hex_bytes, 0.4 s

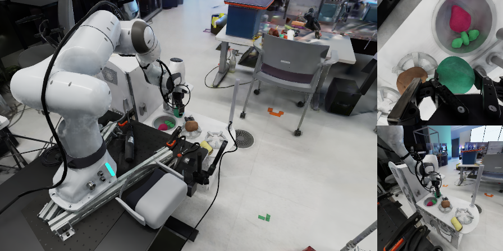R -60 882 1094, 0 100 0, -33 0 95, 62. Camera 984, 0 67 74, 100 0 0

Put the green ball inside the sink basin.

94A7E47627A97DF6A4BF3
